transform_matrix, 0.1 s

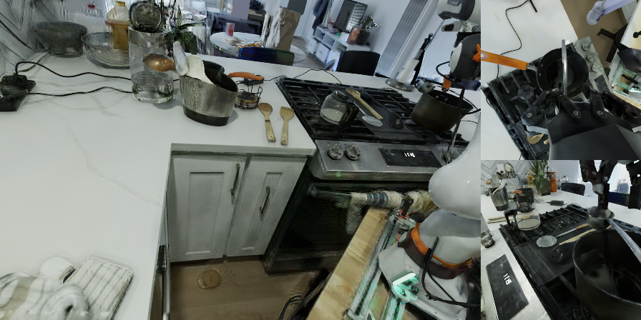R 155 -685 244, -30 -7 -95, -38 92 5, 49. Camera 225 620 447, 43 -65 -63, -74 -65 16
matrix: -0.877 -0.377 -0.298 0.155 -0.374 0.925 -0.068 -0.685 0.302 0.052 -0.952 0.244; gripper: 0.049

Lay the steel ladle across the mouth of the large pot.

matrix: -0.874 -0.385 -0.298 0.171 -0.382 0.922 -0.070 -0.629 0.302 0.053 -0.952 0.275; gripper: 0.076
